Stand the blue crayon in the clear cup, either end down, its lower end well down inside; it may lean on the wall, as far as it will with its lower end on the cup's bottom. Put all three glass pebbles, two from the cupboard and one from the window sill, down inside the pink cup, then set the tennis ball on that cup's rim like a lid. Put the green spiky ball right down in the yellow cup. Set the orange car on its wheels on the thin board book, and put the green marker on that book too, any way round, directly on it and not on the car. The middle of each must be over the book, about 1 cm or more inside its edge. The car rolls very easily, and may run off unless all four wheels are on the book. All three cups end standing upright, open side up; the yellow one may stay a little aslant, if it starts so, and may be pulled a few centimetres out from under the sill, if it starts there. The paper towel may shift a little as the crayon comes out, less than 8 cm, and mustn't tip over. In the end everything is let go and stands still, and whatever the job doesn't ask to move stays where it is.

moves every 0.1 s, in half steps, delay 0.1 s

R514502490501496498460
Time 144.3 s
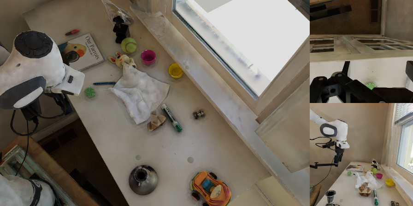C563 R415675341478597513445477581088e363577239

R527502482501490498460
R559506461503476492460
R588508442504464488463
R608510427504450483473
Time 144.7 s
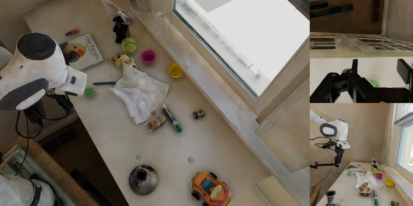C563 R418675338479597512440477577060e363577239

R614510422506440482483
R615510425504430481493
R615508427504426481500
R615506432502424480500
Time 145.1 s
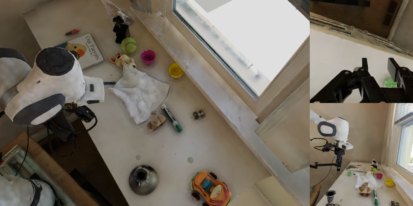C563 R434678327484598510418481555038e365576238

R616504433499422480500
R617504431499422480500
R620504431498422482500
R623506428497424483500
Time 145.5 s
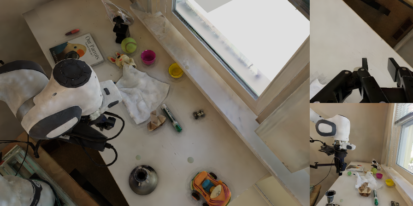C563 R449679317491599506402490519038e369575239

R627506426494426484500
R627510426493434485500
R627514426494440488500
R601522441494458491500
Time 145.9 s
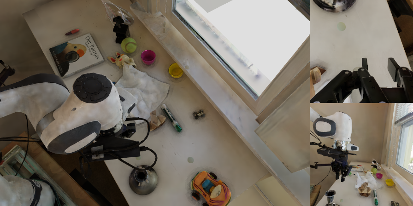C563 R465681306497600503401497484038e374574241

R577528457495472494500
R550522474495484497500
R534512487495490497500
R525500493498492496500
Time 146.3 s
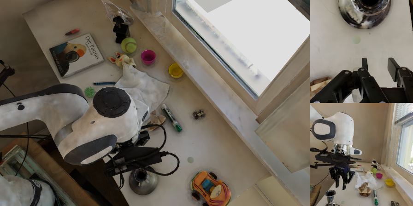C563 R474685300498600501404499471038e379572245

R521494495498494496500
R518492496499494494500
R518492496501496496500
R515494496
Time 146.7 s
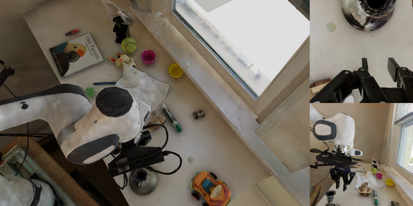C563 R476685300499600500405499470038e380572246

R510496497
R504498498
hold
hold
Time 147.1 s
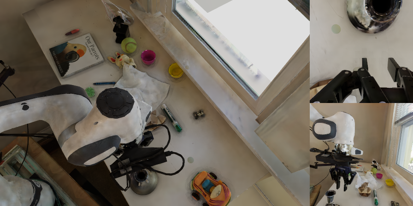C563 R477685299500600500405500469038e381572246

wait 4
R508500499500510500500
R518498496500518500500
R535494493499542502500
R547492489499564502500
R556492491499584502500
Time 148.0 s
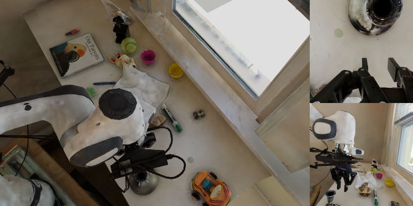C563 R480684298501600500403501478038e382571247

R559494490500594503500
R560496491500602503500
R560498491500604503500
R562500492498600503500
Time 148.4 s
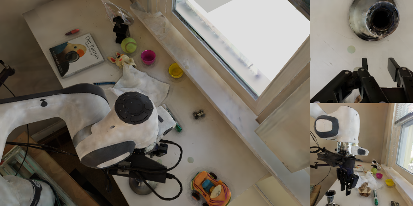C563 R488682296501600501402501522038e386570252

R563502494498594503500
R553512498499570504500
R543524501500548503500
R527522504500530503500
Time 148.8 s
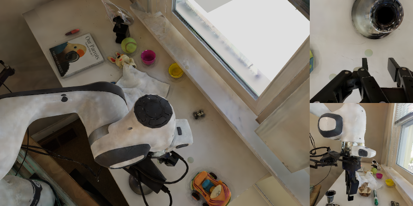C563 R496682293501600500419501558038e391569259

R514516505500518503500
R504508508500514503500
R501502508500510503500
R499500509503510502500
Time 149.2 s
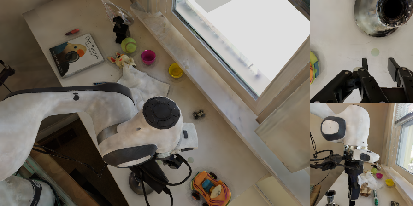C563 R499685293501600499423501563038e394569263

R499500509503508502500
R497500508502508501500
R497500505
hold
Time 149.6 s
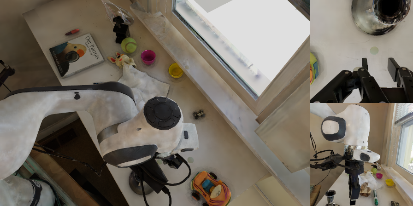C563 R499685294501600500425501566038e394569263

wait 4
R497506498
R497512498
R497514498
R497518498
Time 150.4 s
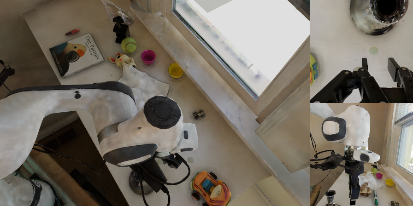C563 R499685294500600500426500567038e395569264

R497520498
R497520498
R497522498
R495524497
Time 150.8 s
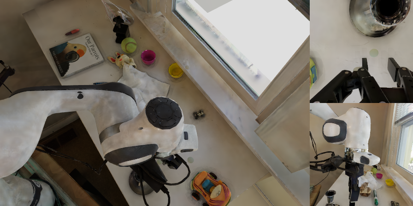C563 R499687294499600499426500567038e396569264

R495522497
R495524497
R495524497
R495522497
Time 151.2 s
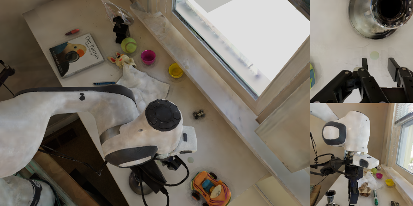C563 R498690293499600499426500568038e397570265

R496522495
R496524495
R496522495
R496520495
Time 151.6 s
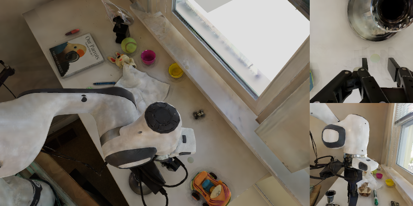C563 R498692293499600499427500568038e397570266

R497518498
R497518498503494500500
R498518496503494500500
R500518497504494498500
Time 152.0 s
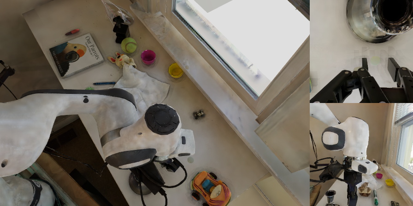C563 R498694293499600498427500569038e398570267

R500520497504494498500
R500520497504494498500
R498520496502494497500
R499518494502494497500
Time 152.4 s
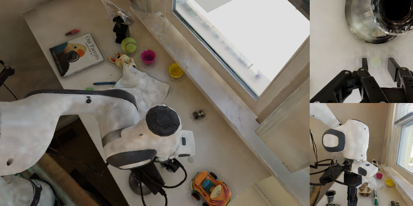C563 R498696293499600499427500569038e399570268

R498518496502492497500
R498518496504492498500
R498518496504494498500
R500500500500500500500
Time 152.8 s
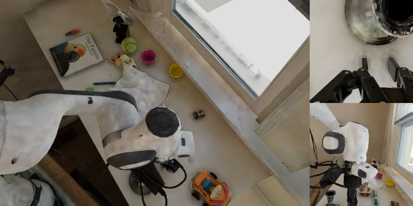C563 R498698293499600499427500569038e400570269

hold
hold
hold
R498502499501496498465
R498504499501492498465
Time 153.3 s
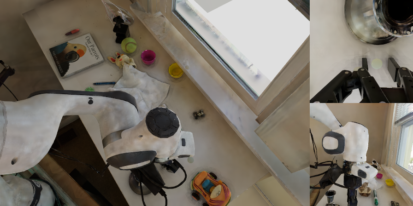C563 R498698293499600499427500569037e400570269

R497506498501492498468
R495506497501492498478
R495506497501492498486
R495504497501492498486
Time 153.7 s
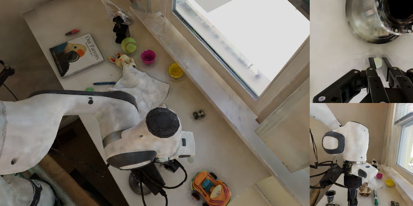C563 R498698293499600499427500569017e400570268

R495486497501492498486
R494468498501492498490
R494420498501492498490
R493376500500492500490
R489344529501496498490
R484332557501502498490
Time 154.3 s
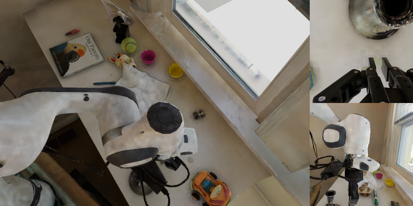C563 R499689294499600499426500568017e397570266

R477376604500506497490
R474424636498508499490
R472476660496510499490
R476506669496512502490
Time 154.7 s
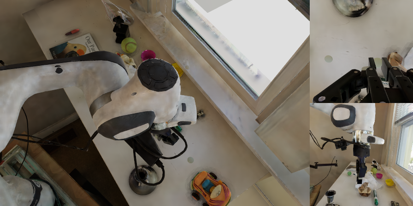C563 R496670310501600502429499570017e391569263

R480520673496514502490
R488522673498516503490
R494520675499516502490
R497518677499516502490
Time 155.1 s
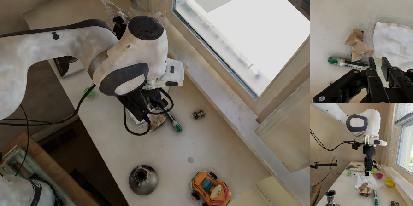C563 R491671336500600500433500575017e396570272

R497518680498516499490
R497518680498516499490
R496518681497514500490
R496516681499514502490
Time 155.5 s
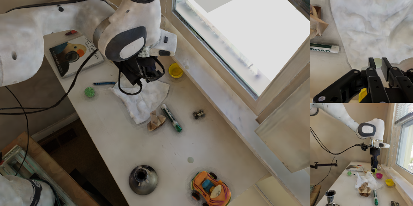C563 R488674367501600500440500580017e403574288

R498522673499512502490
R498526665499510502490
R503534620496506502490
R506540581
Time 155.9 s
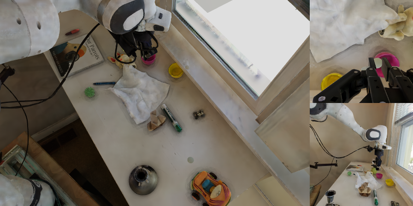C563 R485678388500600501444500583017e409580300

R510528541
R510512517
R507498507
R503490502
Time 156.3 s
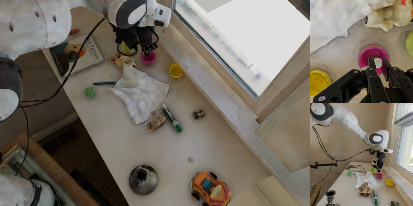C563 R486683396500600499444501583017e412585308

R503490500
R501496498
hold
R500504497
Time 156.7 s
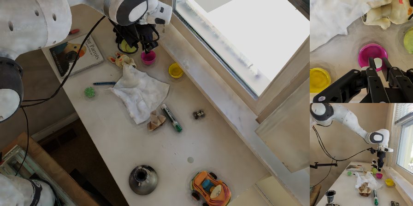C563 R486682396500600499445500583017e412585308

R500504497
R500504497
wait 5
R500510500
R500522500
R501532498
R504538501
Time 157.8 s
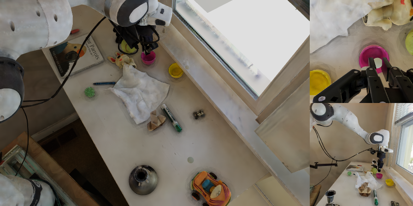C563 R486683396499600498445501583017e412585308

R506540502
R507540505
R507528505
R505516503
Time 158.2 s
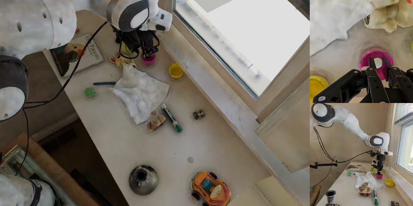C563 R486689395498600498445501584017e413587310

R505506503505500496514
R505500503505500496508
R503482502504500498508
R503464502
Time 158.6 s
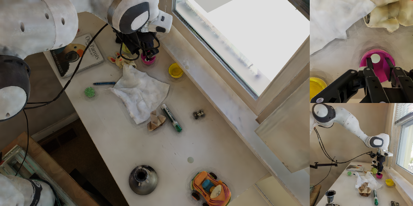C563 R487690396499600498445501584024e414587310

R525432489505502496500
R549404476505506493500
R582398453506514487514
R607406436507522483514
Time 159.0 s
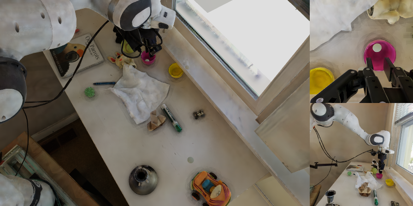C563 R493681394503600502448500586027e413585307

R622422425507526480511
R629436425506530477500
R629450432506528477500
R624458439506526477500
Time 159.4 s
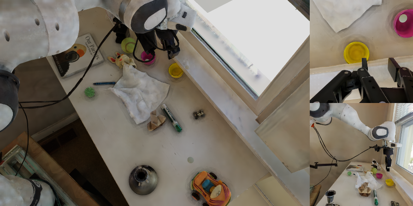C563 R510671384510599505459499591039e414583303

R596480455503518482500
R570498471501510488500
R541506490499504492500
R525506503497502493500
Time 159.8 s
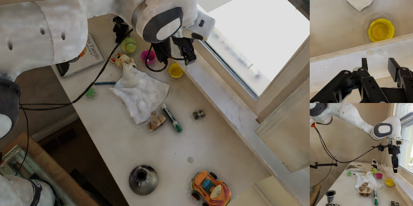C563 R522668376516598507468498595039e417583301

R519504508497500493500
R516500509497500493500
R514496508497500493500
R514496508497500493500
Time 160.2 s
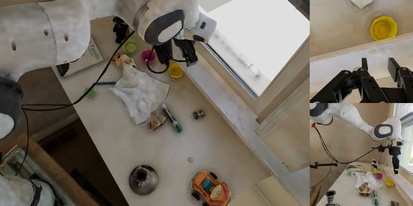C563 R524669376517598507468498595039e417583301

R511498505
R507500505
R503500502
R502500501
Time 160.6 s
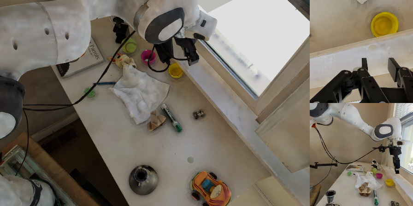C563 R525669376520598506468500595039e418584302

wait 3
R498520496
R496540495
R496556492
R494564488
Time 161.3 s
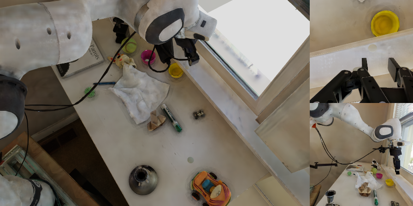C563 R526671377520598506468501595039e418585302

R491548489
R490526490
R490508490
R490500493
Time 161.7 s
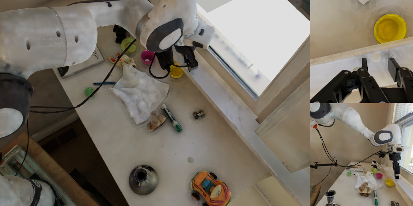C563 R526678376521598505468501595039e419586304

R491500491
R490500490
R489502492
R490504493
R491504496
R492504497
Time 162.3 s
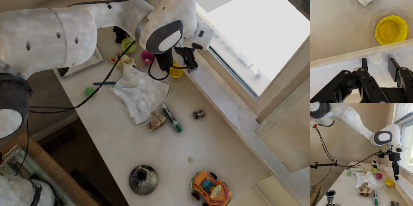C563 R525679375520598506469501595039e419585303

R496504499
R496506499
R497504500502500501465
R497502500500500503465
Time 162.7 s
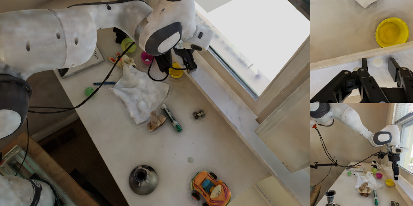C563 R525680375520598506469501595037e419585303

R497502500500500503467
R498502499500500503477
R498502499500500503487
R498500499500500503487
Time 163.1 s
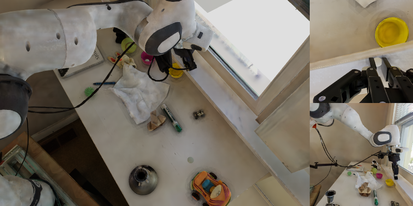C563 R525679375520598506469501595016e418585303

R492488504500500503487
R485474507
R453466528500500507490
R422462545496500512490
R389466563493500520490
R371472578491500523490
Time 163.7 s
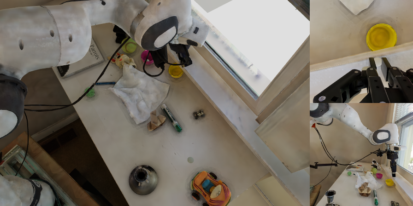C563 R519676379517598506468500595016e417584302

R367484584490500525490
R368494585489502526490
R390526572492502521490
R414556562494502515490
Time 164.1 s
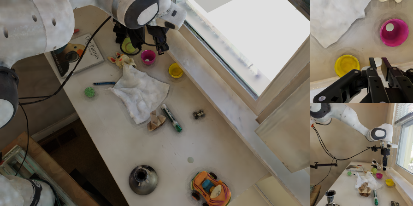C563 R497674391505600502467500595016e413583304

R454570541496502509490
R481574521495502507490
R499552512
R506528509
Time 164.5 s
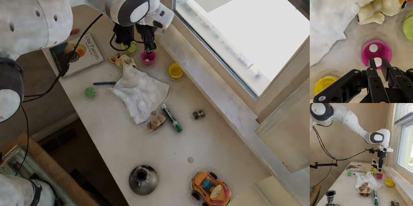C563 R488684396500600499467501594016e413585308

R506510509
R506502509
R506500509
R505502506
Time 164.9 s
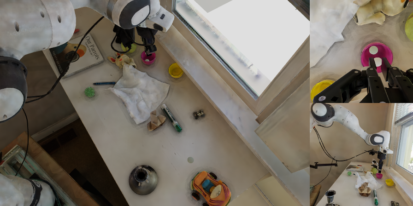C563 R488685396500600499468501595016e413586309

R505502506
R504502505
R503502507
R501502506
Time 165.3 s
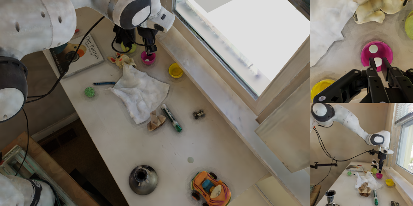C563 R489685396500600500468500595016e413586309

hold
hold
hold
hold
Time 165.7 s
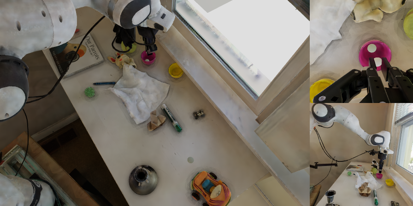C563 R489685397500600500468500595016e413587310

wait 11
R500506497
R500512497
R500518497
R500524497
R500528497
R500530500
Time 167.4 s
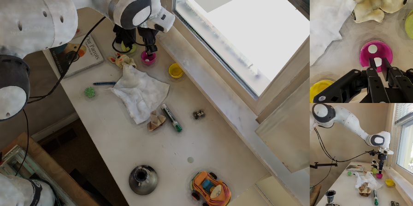C563 R489687397500600499468501595016e414587310

R500522500
R502516501
R503510502504500498514
R503508502504500498508
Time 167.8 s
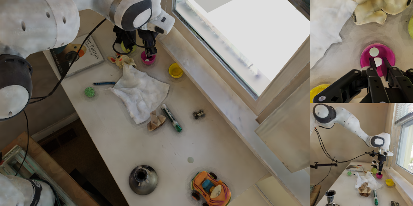C563 R488689397499600498468502595016e414588311

R503490502504500498508
R502474501
R516444484507496493500
R532418469510492485500
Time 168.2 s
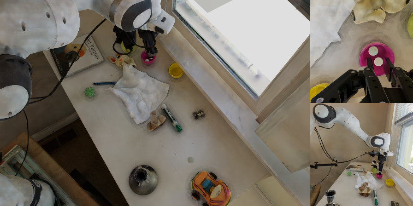C563 R489688397499600499469501595024e414587310

R554418445518480471540
R564428423523470457540
R567454403523464447540
R559472392522462442540
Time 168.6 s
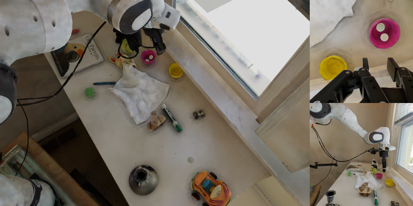C563 R500677394514598510462496592041e411582303

R546506398518466451535
R536532405511472461525
R516548433505480476516
R503552461500486486507
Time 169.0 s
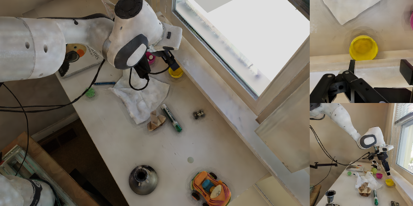C563 R511680379536590523449498586080e408576293

R494532484499488492500
R495512497497490493500
R497500500498492496500
R499496502498492496500
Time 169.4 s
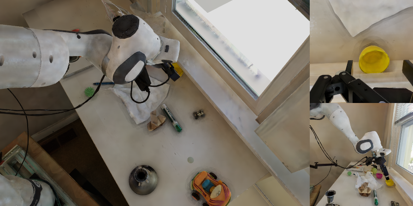C563 R510684377537590524448498585080e408576293

R499496502498492496500
R499496502498492496500
R499498502498494496500
hold
